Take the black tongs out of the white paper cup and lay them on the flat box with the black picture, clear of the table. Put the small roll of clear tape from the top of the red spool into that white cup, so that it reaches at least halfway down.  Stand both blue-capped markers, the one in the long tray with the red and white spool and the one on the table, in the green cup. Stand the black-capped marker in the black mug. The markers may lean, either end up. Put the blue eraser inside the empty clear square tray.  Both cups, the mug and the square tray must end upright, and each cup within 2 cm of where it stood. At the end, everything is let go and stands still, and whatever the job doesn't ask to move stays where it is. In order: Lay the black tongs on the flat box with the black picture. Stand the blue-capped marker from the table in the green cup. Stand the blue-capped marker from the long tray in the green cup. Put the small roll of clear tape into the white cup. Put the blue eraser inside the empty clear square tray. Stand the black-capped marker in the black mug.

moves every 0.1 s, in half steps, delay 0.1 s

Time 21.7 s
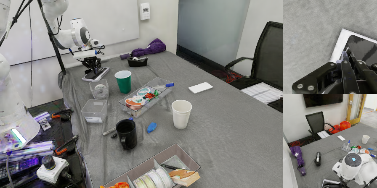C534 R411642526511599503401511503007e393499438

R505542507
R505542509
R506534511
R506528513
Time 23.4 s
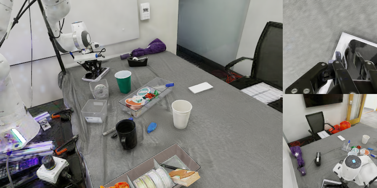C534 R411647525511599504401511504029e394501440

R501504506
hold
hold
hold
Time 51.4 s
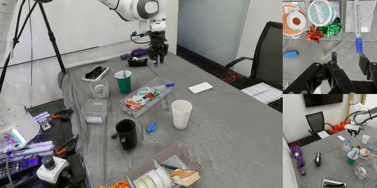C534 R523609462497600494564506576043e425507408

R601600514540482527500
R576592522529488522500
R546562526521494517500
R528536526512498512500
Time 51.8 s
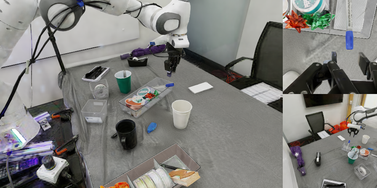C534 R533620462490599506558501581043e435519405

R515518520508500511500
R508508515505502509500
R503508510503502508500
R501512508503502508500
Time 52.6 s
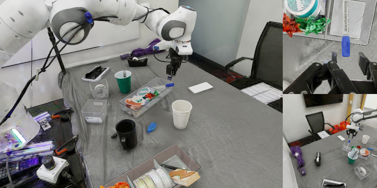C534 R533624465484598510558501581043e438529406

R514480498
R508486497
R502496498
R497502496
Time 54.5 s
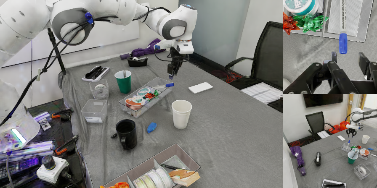C534 R533626465485598509558501582043e438530406

R495574507
R497572510
R501560510
R505548509
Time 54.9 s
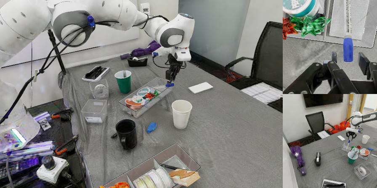C534 R531634465484598510558501581043e439531406

R507538509
R509532509
R509524509
R511520509
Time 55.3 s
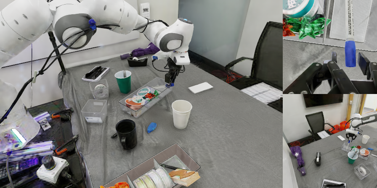C534 R530637465484598510558501581043e439532406

R511516509499502496460
R511514509499502496460
R511514507499502496460
R509514507500502498468
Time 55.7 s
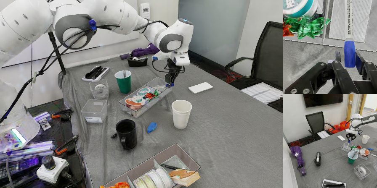C534 R531637466485598510558500581020e439532406

R507514505498502498478
R507512505498502498480
R507512505498502498480
R507512505498502498480
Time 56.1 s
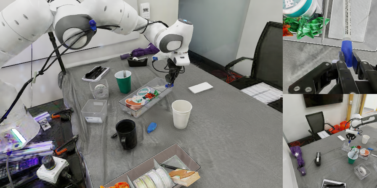C534 R531638466485598510558500581019e439533407

R507512505
R507512505
R507512505
R507512503
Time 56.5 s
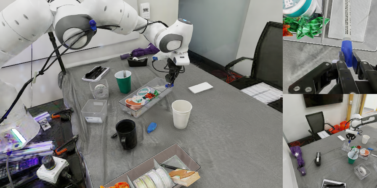C534 R531638466486598510558501581019e439533407

R507508503
R507502503
R507502503
R507504503
R507504503
R507504503
R507504503
R507504503
R507504503
R507504503
R507482503
R507462503
R505422503
R502386500
R488346500504490499490
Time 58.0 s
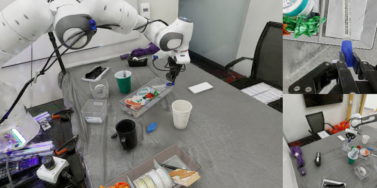C534 R533633467488599510559499581019e438530407

R472318500506480497490
R444300504515458492490
R420296503520440487490
R397298500524428484490
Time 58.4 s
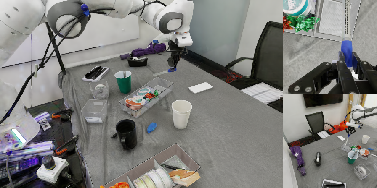C534 R532604472493598517543488590019e432516403

R389304500527422480490
R381324501529418478490
R379344501529414474490e379360444
R379376503528414472490e380380454
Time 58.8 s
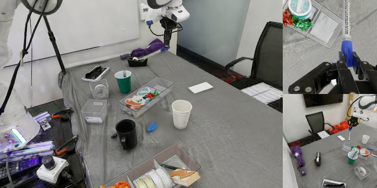C534 R522580476495595529508471595019e423500395

R381400505528414470490
R382426507530414468490
R386442506530414468490
R388462506530414468490
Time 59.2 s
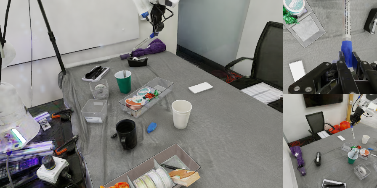C534 R509566480493590543464457583019e412489390

R390476507529414466490
R393488513531414465490
R395496515531416465490
R395502517531416465490
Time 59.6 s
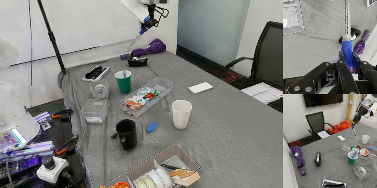C534 R495563484485583554428453551019e405484387

R393508517533416465490
R390516520533414465490
R388522520534412467490
R386540520532416469490
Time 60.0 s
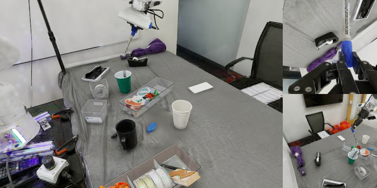C534 R480567489473576559407464504019e403483385

R388556524532420471490e500500500
R394580525531428475490e520512497
R404598524529436480490
R432592522522454487490
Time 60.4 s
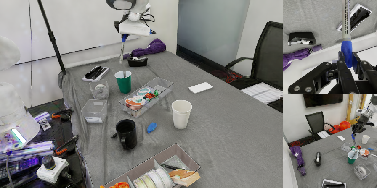C534 R466579492462573557408477468019e406485385

R458582516517470492490
R481552509509482493490
R492526503505490493490
R498508500503492493490
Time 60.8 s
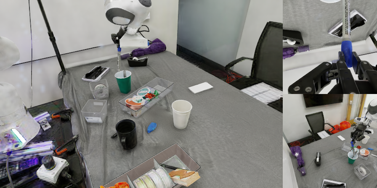C534 R463587494458570558410479461019e411488384

R498500500501492494490
R498498498501492494490
R498498498501494494490
R498496498501494494490
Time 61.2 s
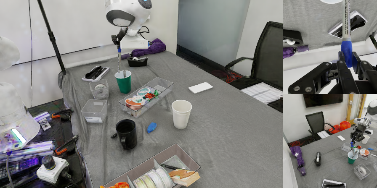C534 R463588494458570558411480459019e411488383

R498496498
R498496498
R500496498
R500496498
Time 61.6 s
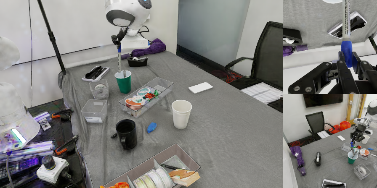C534 R463588494458570557411482458019e411488384

R500496498
hold
hold
hold
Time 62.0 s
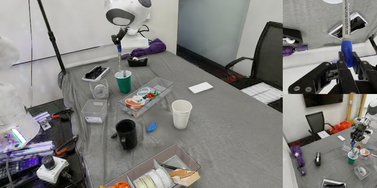C534 R463587493459571557411483458019e411488384

hold
R496502501
R496502501
R496502501
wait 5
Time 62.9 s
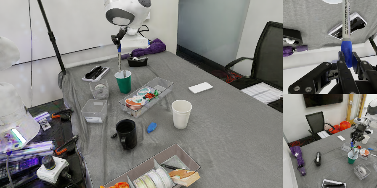C534 R462587493459571557411482458019e411488384

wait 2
R503514504
R505532505
R507552509
R512570512
R512578512
R512580510
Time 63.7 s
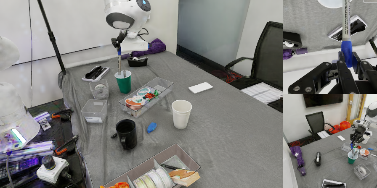C534 R462594494459572556411482458019e414490384

R511576509
R511572507
R511568507
R511564507
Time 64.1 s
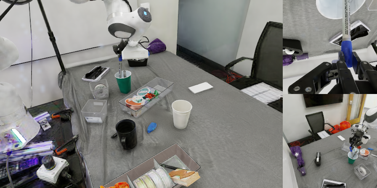C534 R462604494458571557411480459019e419495384

R511562505
R509560505
R509556505
R509554505
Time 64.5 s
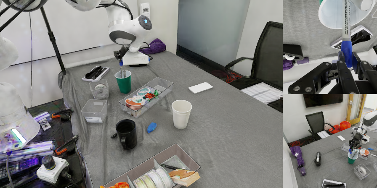C534 R462611494458571557411480459019e423498384

R508550503
R508546503
R508542503
R508538503
